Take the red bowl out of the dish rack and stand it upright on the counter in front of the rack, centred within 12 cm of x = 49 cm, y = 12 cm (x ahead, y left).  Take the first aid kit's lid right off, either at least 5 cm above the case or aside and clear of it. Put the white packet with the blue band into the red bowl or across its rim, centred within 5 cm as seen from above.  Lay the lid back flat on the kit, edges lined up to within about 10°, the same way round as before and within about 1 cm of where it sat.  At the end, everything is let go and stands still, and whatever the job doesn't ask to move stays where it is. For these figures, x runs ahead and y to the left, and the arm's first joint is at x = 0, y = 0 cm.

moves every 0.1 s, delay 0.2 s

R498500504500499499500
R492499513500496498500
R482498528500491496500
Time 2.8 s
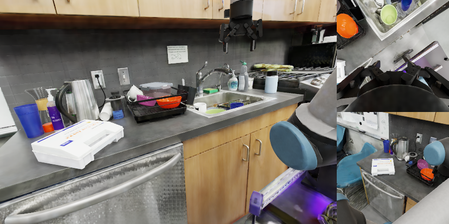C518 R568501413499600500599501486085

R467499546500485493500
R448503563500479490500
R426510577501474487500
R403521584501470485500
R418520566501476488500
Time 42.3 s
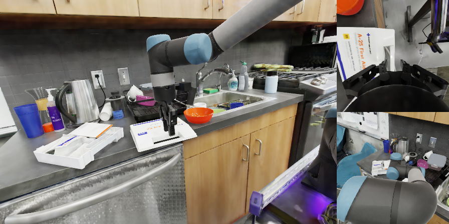C518 R496561382502600496536496407049

R499470499500500501516
R499474500500499501516
R499480500
R498486500
R498490500
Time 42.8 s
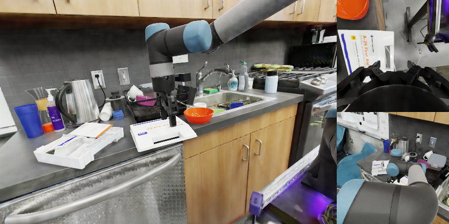C518 R496553382502600496536496407085

R498493500
R499494500
R499495500
R499495500
R499496500
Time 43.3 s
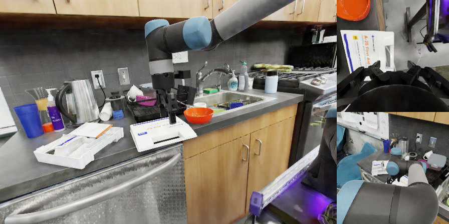C518 R496552382502600496536496407085

R499498500
hold
hold
hold
hold
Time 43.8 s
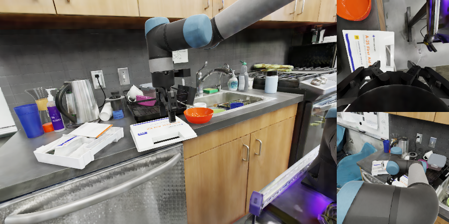C518 R495550382501600496536496407085

R497500501500501500500
R486497503501504500500
R470493505501508500500
R450489507501512499500
R430486507501517499500
R412485505501521499500
R397487502501524499500
R387490496501527499500
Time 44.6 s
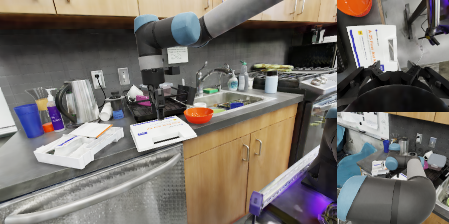C518 R485547384501600497528497404085

R381496489501529500500
R380502482501530500500
R384508475501529500500
R391513469501528500500
R403517466501526500500
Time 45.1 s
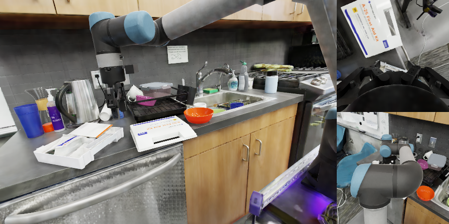C518 R451543383500600498500498400085

R417519466501523500500
R434518469501519500500
R452516475501514499500
R470513483500509499500
R483510490500505499500
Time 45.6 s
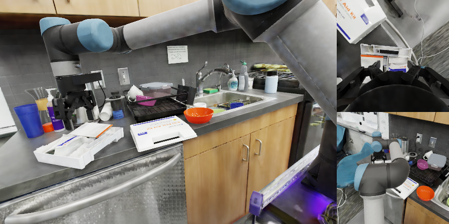C518 R423547373499600500475499403085

R491507495
R496506497
R498505499
R499505499
R500504500
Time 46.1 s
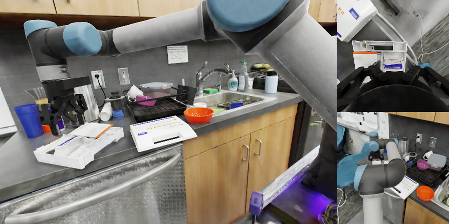C518 R418548370499600500469500405085

R500503500
R500502500
hold
hold
hold
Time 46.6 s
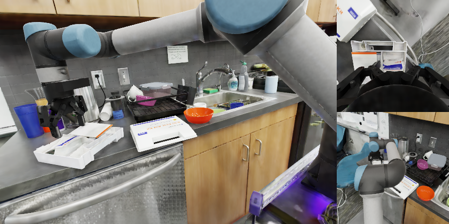C518 R417549370500600500469500405085

hold
R501504500
R501508500
R501511500
R501513500
R501513500
R501513500
R501512500
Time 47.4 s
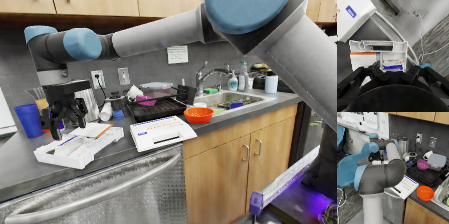C518 R417552370500600500469500405085

R501512500
R501511500
R501511500
R501510500
R501510500
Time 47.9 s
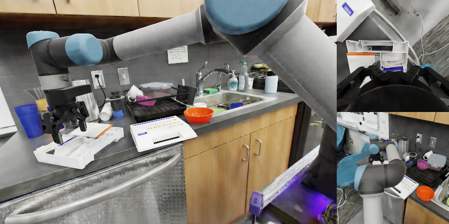C518 R417555370500600500469500405085

R501509500
R501508500
R501508500
R501507500
R501507500
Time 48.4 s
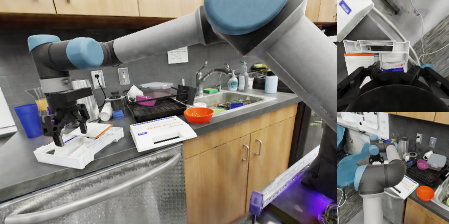C518 R417557370500600500469500405085

R501507500
R501507500
R501507500
R501507500
R501507500
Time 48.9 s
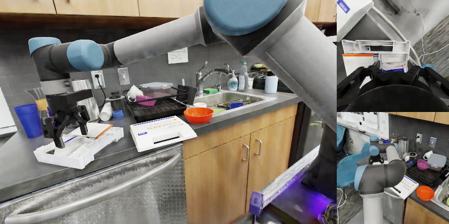C518 R417558370500600500469500405085

R501507500
R501507500
R501506500
R501505500
R501504500
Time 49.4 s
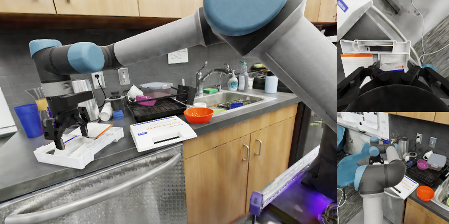C518 R417559370500600500469500405085

R501503500
R501502500
R501502500500499500460
R501501500500499500460
R500500501500499500460
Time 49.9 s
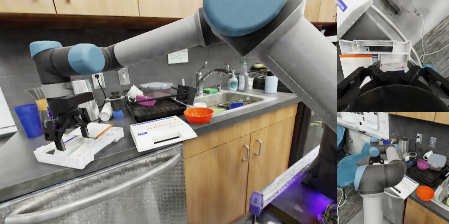C518 R418560370500600500469500405085

hold
R500498501500500500460
R500499501500500500460
R500499500500500500460
R500499500500500500460
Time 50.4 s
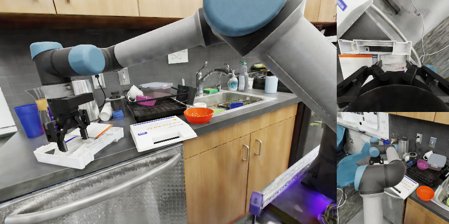C518 R418561370500600500470500405073

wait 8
R500493501
R500487501
R500481501
R500477500
R500474500
R500472500
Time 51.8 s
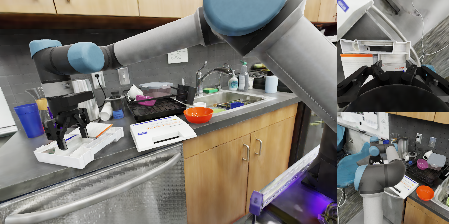C518 R418559370500600500470500405073

R500471500
R500471500
R500470500
R500470500
R500476500
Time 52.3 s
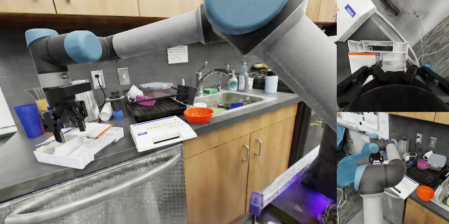C518 R418552370501600500470500405073

R500482500
R500488500
R501492500
R501494500
R501497500
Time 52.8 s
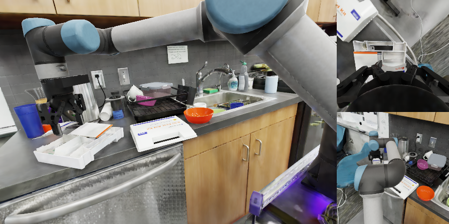C518 R418547370500600500470500405073

hold
hold
R500502500
R500503500
R500503500
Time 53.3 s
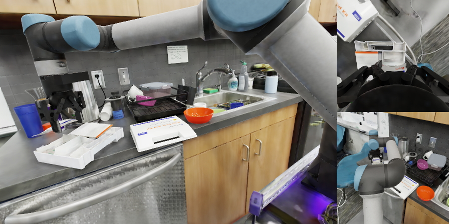C518 R418545370500600500470500405073

R500503500
R500502500
R500502500
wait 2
R501501503
R506499512500499500490
R514495524500498500490
R524490540500496500490
R536483556500494500490
R548478570500491500490
R562474582500490500490
R575472590500488501490
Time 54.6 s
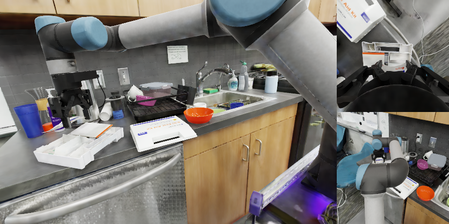C518 R423544378500600500473500404073

R588471595500487501490
R572477574500489501490
R581478573500488501490
R592479572500487500490
R608479575501486500490
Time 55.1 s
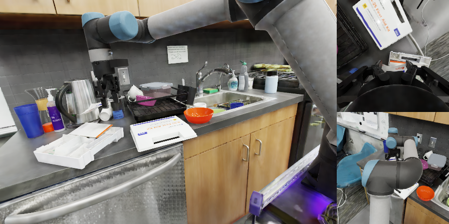C518 R444537404500600499484499401073

R589483559501489500490
R599484556501488501490
R607486551500487501490
R621488548500485501490
R598491536500488501490
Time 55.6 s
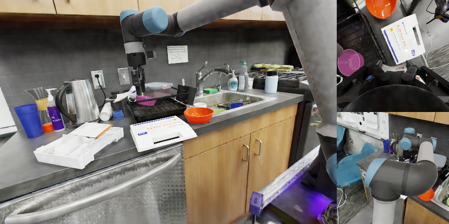C518 R471532424500600500497500400073

R603494530500487500490
R606497523501486500490
R614501518501485500490
R619504511501484500490
R616507504500485500490
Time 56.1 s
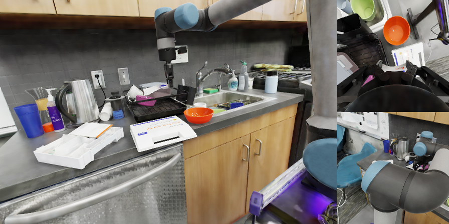C518 R503530436500600499511499401073

R609510497500485500490
R599512491500486501490
R588514487500487501490
R575514485501489501490
R562513485501491500490
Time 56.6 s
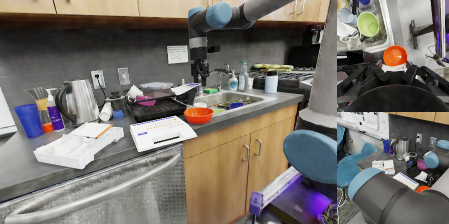C518 R537533437500600499526499403073

R548511487501493500490
R534508490500495500490
R521504493500496500490
R512502496
R506500498
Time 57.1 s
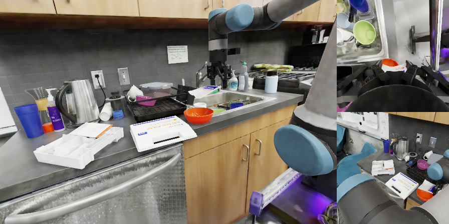C518 R555537434500600500535500406073

R503499499
hold
hold
hold
hold
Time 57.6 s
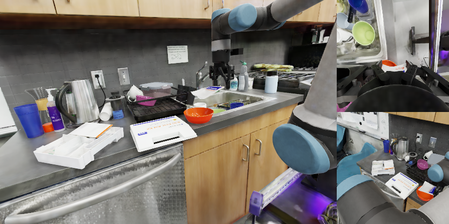C518 R557537433500600499536499407073

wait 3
R498505503
R496510506
R494514510
R492518512
R491520513
R490521513
R490521513
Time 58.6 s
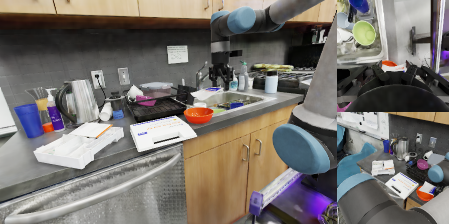C518 R556539435500600500536500407073

R490521513
R491522512
R492523510
R493523509
R493523507
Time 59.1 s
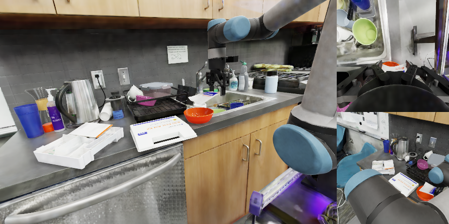C518 R554545439500600500536500407073

R494522507
R494520506
R495518505
R496517503
R497516502
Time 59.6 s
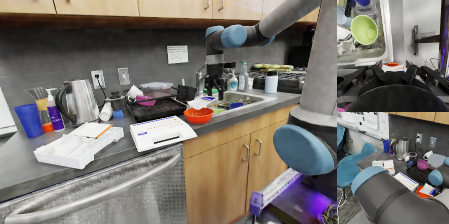C518 R553551441500600500536500407073

R497515501
R498514500
R498513500
R498512500
R498511500
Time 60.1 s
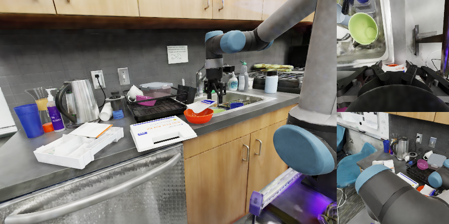C518 R552555442500600500536500407073

R498510500
R498509500
R498509499
R498508499
R498507499
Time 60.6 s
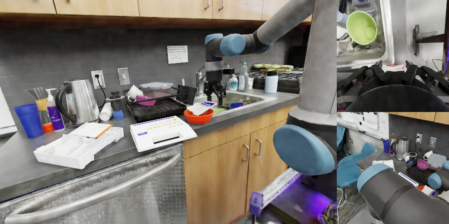C518 R552558442500600500536500407073

R498507500
R498507500
R498507500
R498506500
R498506499
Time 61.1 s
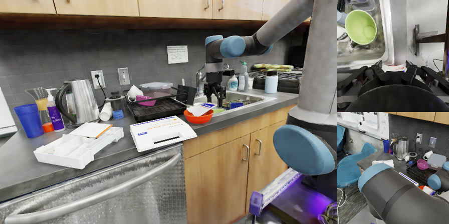C518 R552559442500600500536500407073

R498506499
R498506499
R498507500
R499507500
R499506500
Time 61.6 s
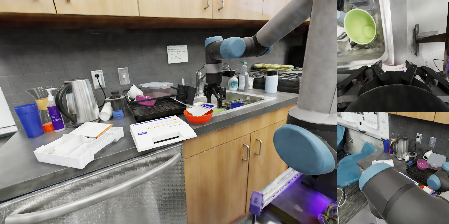C518 R552560442500600500536500407073

R499504500
R499503500
R499503500
R499502500
R499502499
hold
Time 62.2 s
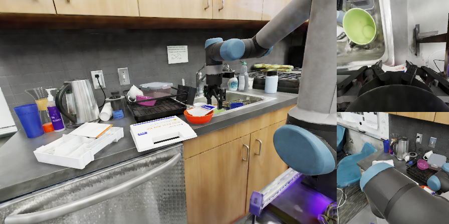C518 R552562442500600500536500407073

hold
hold
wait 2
R500499500500500500514
R500499501500500500512
R500499501500500500512
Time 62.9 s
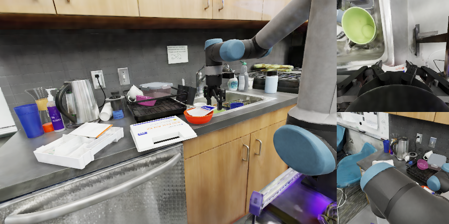C518 R552562442500600499537499407073

R500499501500500500512
R500499501500500500509
hold
hold
hold
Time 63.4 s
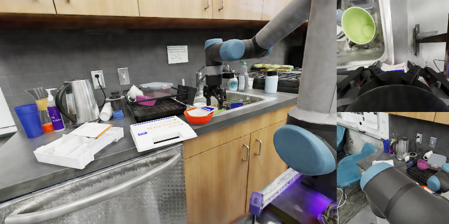C518 R552562441500600499537499407085

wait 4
R500494500
R500488500
R500483500
R500478500
R500475500
R500474499501500500460
R500473499501500500460
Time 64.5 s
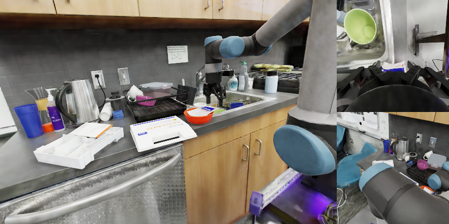C518 R552559442500600499537499407085

R500473499501500500460
R500477500
R500483500501500500460
R500488500501500500467
R500493500501500500479
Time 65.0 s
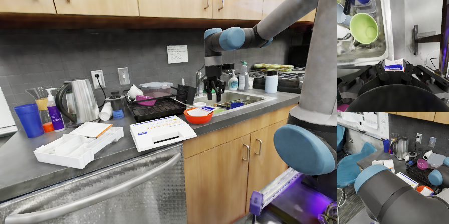C518 R552552442500600499537499407051

R500495499500500500479
R500497499500500500492
R500497499
hold
hold
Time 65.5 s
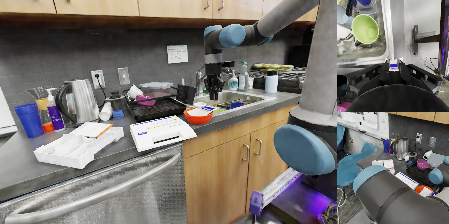C518 R552550442500600499537499407024

hold
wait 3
R494502498
R479503490
R456506476
R431509459
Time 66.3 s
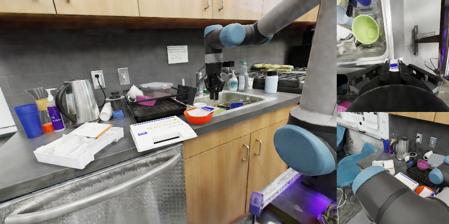C518 R551549441500600500537500407024

R409513439
R394516419
R415513432
R413514418
R415515407
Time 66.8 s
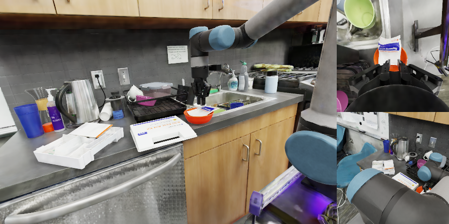C518 R531552428500600500537500407024

R434513424
R434514414
R441513412
R447513414
R459511427
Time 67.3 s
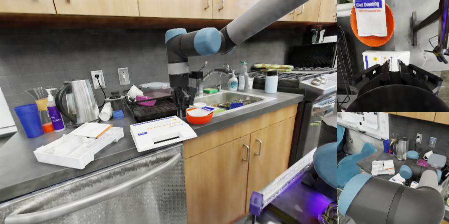C518 R507555404500600500537500407024

R473508449
R484506469
R492504484
R496503493
R498502497
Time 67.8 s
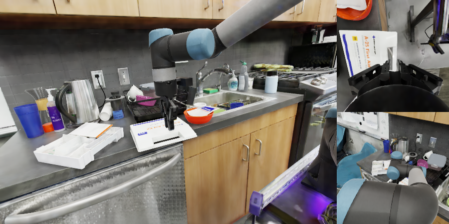C518 R496558384500600500537500407024

R499502499
R499502500
hold
hold
hold
